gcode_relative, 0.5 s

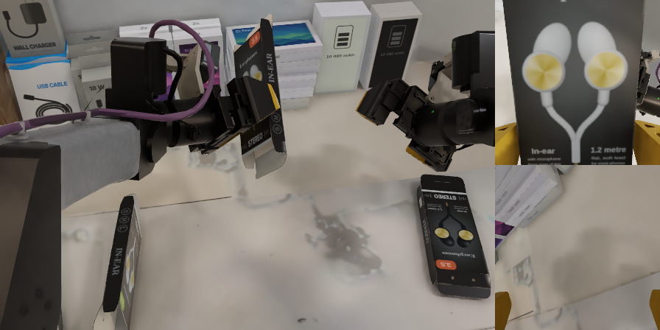R 407 -275 135, 73 17 -66, -36 -72 -59, 92. L 416 -61 201, 31 -90 -31, -47 -43 77, 73. Camera -77 76 620, 68 -18 -71, -25 -97 0

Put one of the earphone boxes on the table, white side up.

T1 G91 G1 X-67.1 Y-39.8 Z-36.9 A-20.2 B20.8 C2.7 S92.7
T2 G91 G1 X-6.2 Y1.1 Z-32.8 A25.2 B-10.6 C-21.8 S72.2
